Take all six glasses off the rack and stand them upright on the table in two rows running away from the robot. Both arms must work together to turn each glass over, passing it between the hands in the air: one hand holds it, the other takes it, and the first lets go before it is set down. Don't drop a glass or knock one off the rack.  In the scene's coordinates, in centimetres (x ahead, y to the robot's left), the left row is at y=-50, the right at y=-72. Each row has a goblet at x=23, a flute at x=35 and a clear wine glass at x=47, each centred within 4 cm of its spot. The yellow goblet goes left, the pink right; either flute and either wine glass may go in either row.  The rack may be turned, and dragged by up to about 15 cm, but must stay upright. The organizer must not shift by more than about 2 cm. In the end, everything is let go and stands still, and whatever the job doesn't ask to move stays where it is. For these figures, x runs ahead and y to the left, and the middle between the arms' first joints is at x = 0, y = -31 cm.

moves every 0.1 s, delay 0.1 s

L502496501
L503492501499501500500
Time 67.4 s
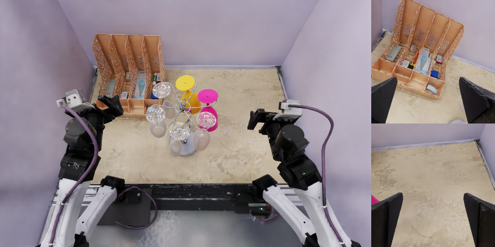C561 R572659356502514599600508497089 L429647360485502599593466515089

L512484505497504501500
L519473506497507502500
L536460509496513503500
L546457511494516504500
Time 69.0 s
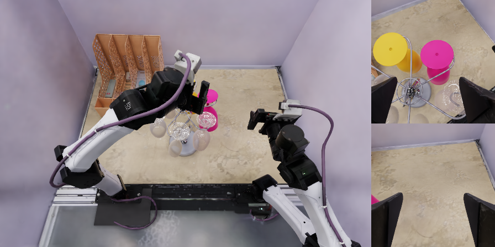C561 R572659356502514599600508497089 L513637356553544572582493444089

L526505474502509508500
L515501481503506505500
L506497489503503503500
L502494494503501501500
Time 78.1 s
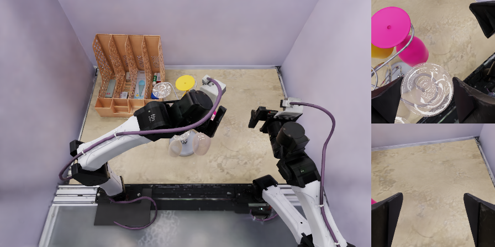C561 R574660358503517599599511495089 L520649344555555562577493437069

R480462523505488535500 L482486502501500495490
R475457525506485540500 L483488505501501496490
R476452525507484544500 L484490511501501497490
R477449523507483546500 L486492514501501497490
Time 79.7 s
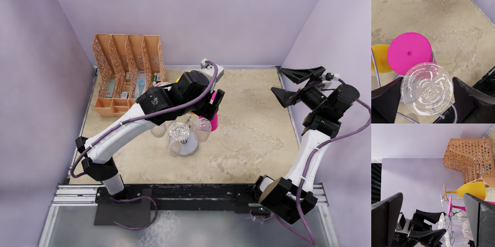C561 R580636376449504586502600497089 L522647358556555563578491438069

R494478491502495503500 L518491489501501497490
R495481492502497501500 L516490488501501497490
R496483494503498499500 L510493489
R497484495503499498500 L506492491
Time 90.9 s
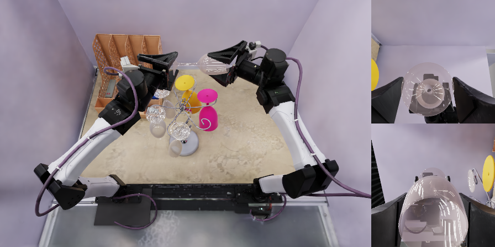C561 R519624382417501555500600497069 L490624382532503595503400502069

L500499499500500499520
L500499500500500499520
R499502496499497499490 L499503501
R498505494498496498490 L500506502500499504500
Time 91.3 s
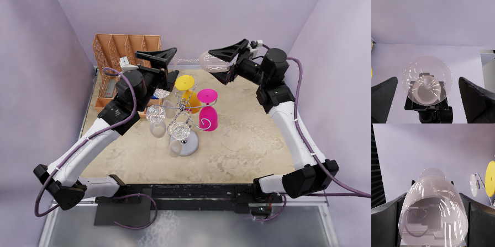C561 R519622383419499558498600499069 L490622382533501595498400501088

R497505494498496498490 L501507502499499505500
R498505494498496498490 L501507502499499505500
R503506495498497498490 L497507503499499504500
R508506496498497498490 L494507503499499504500
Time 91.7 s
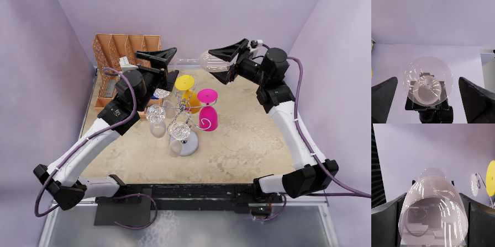C561 R519622383418499557498600499069 L490621382533500595499400501088

R521507502499499497490 L487507503499500506500
R531509505500501496490 L480508502499500508500
R543515513501505490490 L478510502500502515500
R549522519502507485490 L481513500500503520500
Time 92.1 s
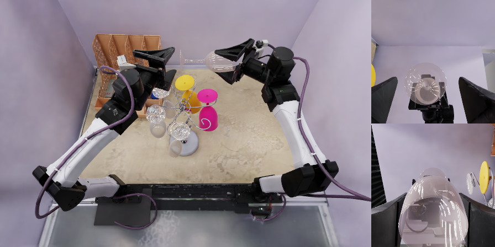C561 R528624386420502560501600497069 L486621383532501595503400500088

R553531524501509479490 L489518498501506528500
R555541529500510475490 L494520498501507533500
R556551529497510472490 L496522498502509537500
R556557527496510469490 L496524498502509539500
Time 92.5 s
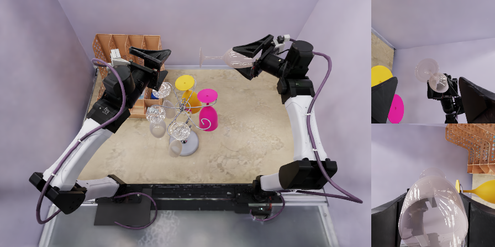C561 R546630396430515570520598499069 L483622381536505593527404495088

R557560523495509467490 L498529500501510540500
R557561520494508466490 L498534501501510541500
R559563516492506464490 L498534500501511541500
R560565514490505463490 L496533499502512541500
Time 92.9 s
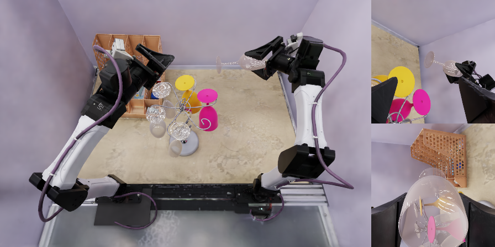C561 R561642404443533575543590494069 L482625381541513590554417488088

R560568510488503462490 L495530498503513540500
R560569506487502461490 L494529498503514540500
R559570503485499460490 L493529498504515539500
R559569502484498460490 L493529497504515539500
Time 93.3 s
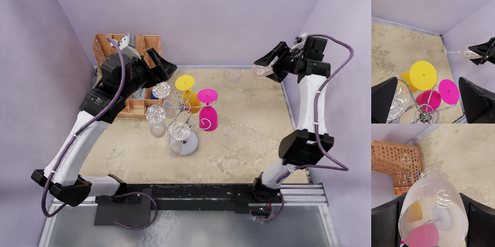C561 R579659410462555574570570484069 L482630380546523586577441475088

R559568503483497460490 L492529497504516538500
R558569503482496460490 L492527496504517537500
R554569505483496461490 L493525497504516533500
R550568508485497462490 L493525497503515530500
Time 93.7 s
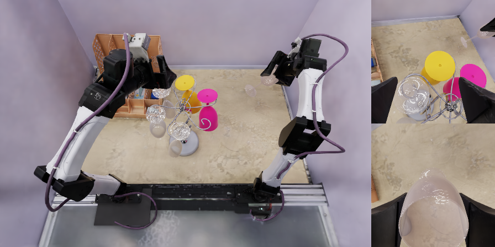C561 R596681414487577563591534478069 L481634378550534580587474457088

R538560507488497468490 L494523497502513525500
R529555507492498473490 L495520498501511521500
R516547503494498482490 L496517499501508516500
R510540501496499487490 L496516499500506512500
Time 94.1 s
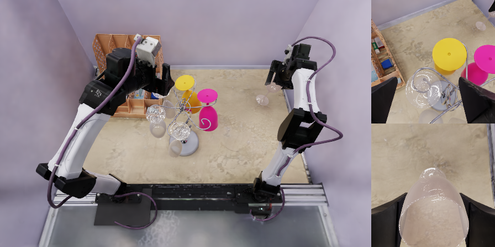C561 R605695416504582556597511477069 L480637377551540576585492448088

R507529499497499492490 L497515500499505509500
R505522498498500494490 L498515500498504507500
R502517497498499496490 L499515500497502505500
R501517495497499496490 L498515500497501504500
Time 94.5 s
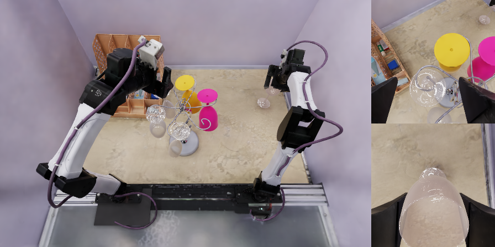C561 R607701418509582556597504477069 L480638377552541575583499444088

R499515494496499497490 L498515500496500503500
R499514493496499497490 L498515500496500503500
R499513492496499498490 L498515500496500503500
R499513492496499498490 L499515500496500502500
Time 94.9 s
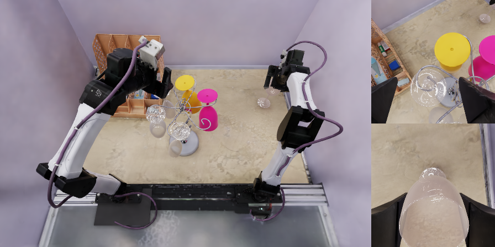C561 R607701418510582557597504477069 L480639377552541575582501443088

R499514492496499498490 L499514500496500502500
R498512492496499498490 L499510500497500501500
R499505495 L498503500
hold
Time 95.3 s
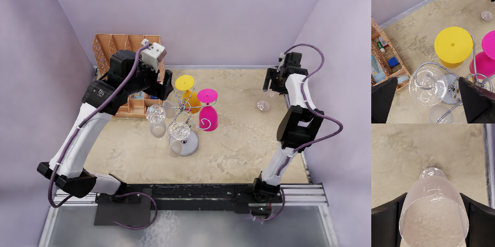C561 R607705416510584554598502478069 L480642377551545573582500443088

R501497500
R501497500
R500497500
R500497500
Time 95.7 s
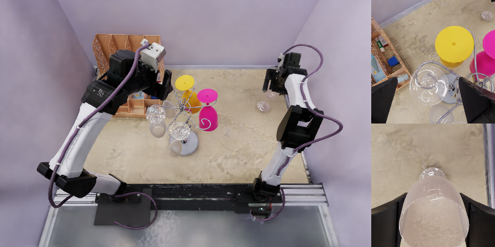C561 R607705416511584553598501479069 L479642377551545573582500443088

R500497500
R500497500
R500497500
R500497500
R500497500
R500497500
R500497500
R500498500
R500498500
R500498500
R500498500
R500498500
R500498500
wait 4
R500503500
R499506500
R499507500
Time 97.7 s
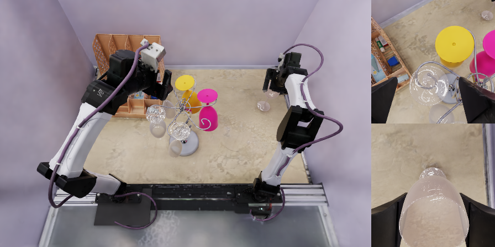C561 R607705416511583554598501479069 L479642377551545573582500443088

R499510499
R500511500
R500509500
R500509500
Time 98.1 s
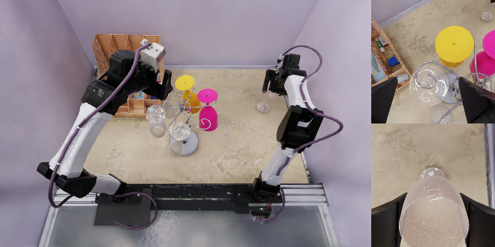C561 R607707416511584554598501479069 L479642377551545573582500443088

R500510500
R500510500
R500510500
R500510501
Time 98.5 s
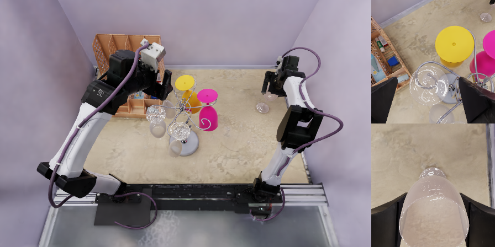C561 R607709416511584554598501479069 L479642377551545573582500443088

R500509501
R499511500
R500513499
R500514498
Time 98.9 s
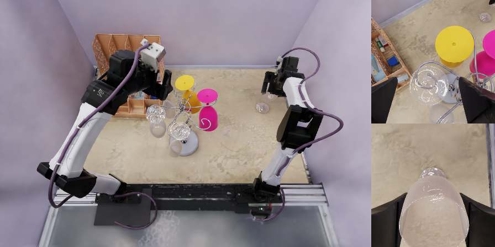C561 R607710416512583555598501479069 L479642377551545573582500443088

R500517498
R500500500500500500490
hold
hold
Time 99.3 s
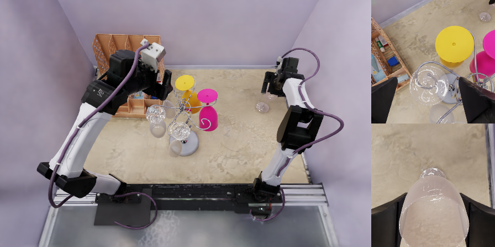C561 R607710417512582556598501479069 L479642377551545573582500443088

hold
R500501499499500500520 L501507501
R500501500499500500520 L501513503
R500500500500500500519 L502521503
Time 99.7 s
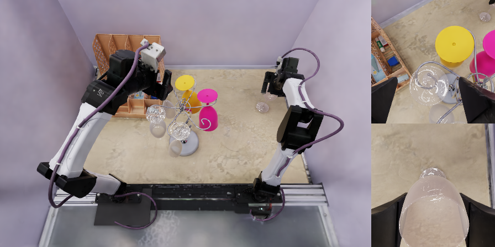C561 R607710417512582556598501479078 L479643377551545573582500443088

L502525504500501500500
R500489497 L502519503
R499478495 L502511502504501497500
R498464492 L502504501505501497500
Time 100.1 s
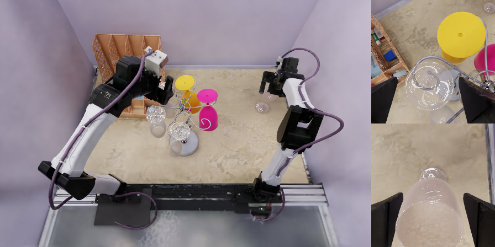C561 R607709416512582556598501479088 L479652378550550571582499443088

R498456492 L502501500505502497500
R498459490 L502497501505501497500
R497468488 L502498501504501498500
R497485489496500501500 L502499500503501499500
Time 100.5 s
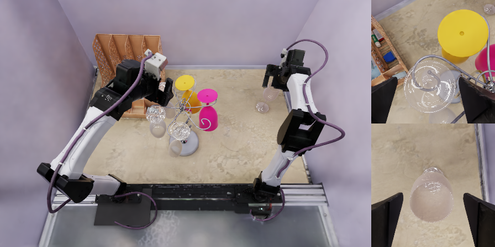C561 R607695416513579560598501479088 L479653378551547572582499443088

R497492490495500501500 L502500500503501499500
R498493491496500501500
R499492493497500501500
R499492494
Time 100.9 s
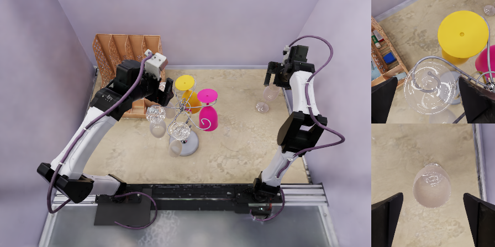C561 R606691414512581558598501479088 L479653378551547572582499443088

R499492495
R498492496
R499492496 L501498499
R498493497
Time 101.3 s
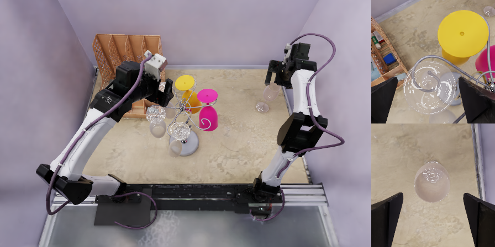C561 R606688413512581558598501479088 L479653378551545573582500443088

R499497497
R499500498 L502502500
R499502498 L501502499
R499502499 L501502499
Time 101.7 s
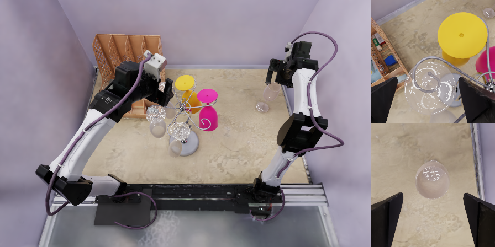C561 R606687412512581557598501479088 L479653378551544573582500443088

L501502499
hold
hold
hold
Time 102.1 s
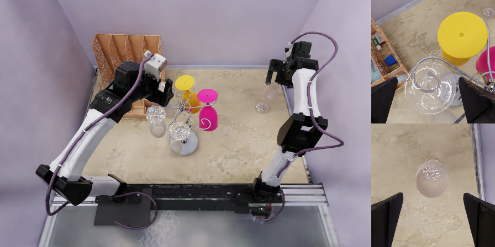C561 R606686412512581557598501479088 L479653378551544573582500443088

R500502501
R500503501
R500503501
R500504501
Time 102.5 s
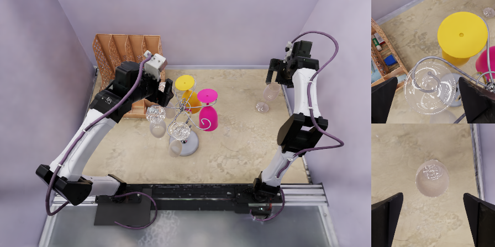C561 R606686412512581557598501479088 L479653378551544573582500442088

R500504501
R500504501 L500501500499500500460
R500504501 L500501500499500500460
R500504501 L500501500499500500460
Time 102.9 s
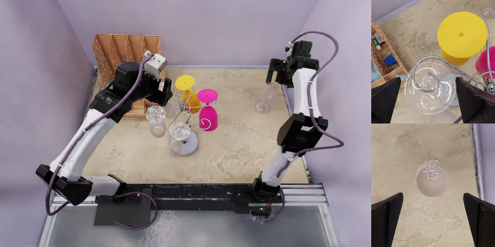C561 R606686412512581557598501479088 L479653378552544573582500442069

R500504501 L500501500499500500460
R500503501 L500501500499500500460
L500501500499500500460
L500493499500500500490
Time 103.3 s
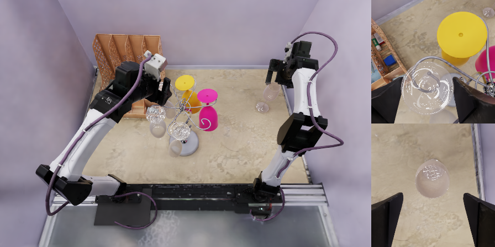C561 R606687412512582556598501479088 L479653378552544573582500442069

L500484497501500500490
L499477499
L498470501502500500490
L496470504503499499490
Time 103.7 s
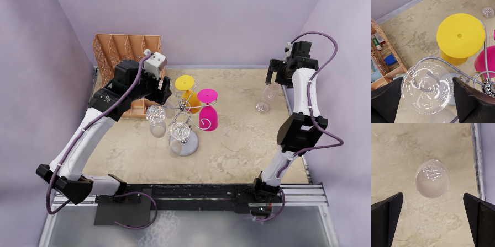C561 R606687412512582556598501479088 L479650378552545573582500442069

L496475505
L496483506502500500490
L495487509
L494490509
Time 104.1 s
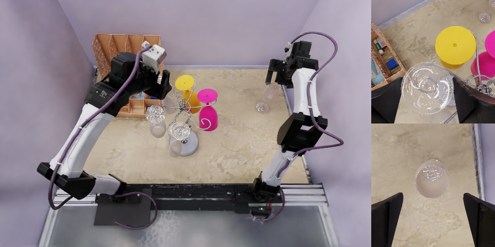C561 R606687412512582556598501479088 L480644379553544573581500442069

L495491509503499500490
L497491509504499500490
L499490509504499500490
L500490510504499500490
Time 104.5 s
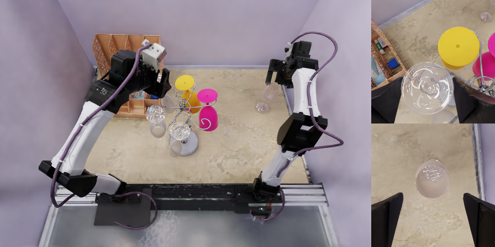C561 R606687412512582556598501479088 L479645380552545573581500441069

L500489510504499499490
L499487508504499499490
L498485506505499499490
L498484505505499498490
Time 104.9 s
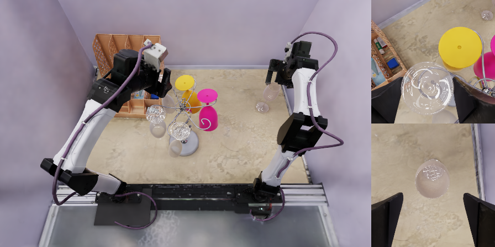C561 R606687412512582556598501479088 L480646381552546572581501441069

L498486505505499499490
L498487505504499499490
L498487505504499499490
L498491504503499499490
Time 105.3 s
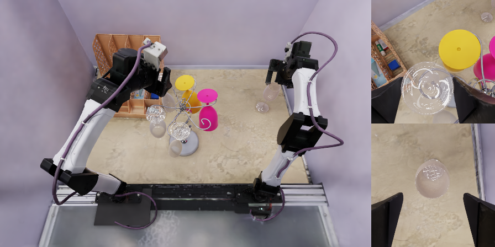C561 R606687412512582556598501479088 L480644381552544573581501441069

L498496503
L498500503
L499500502
L500500502
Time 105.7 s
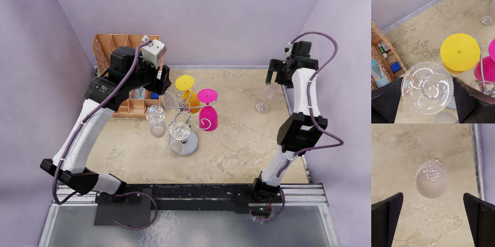C561 R606687412512582556598501479088 L479642382552543574581502442069

hold
hold
hold
hold
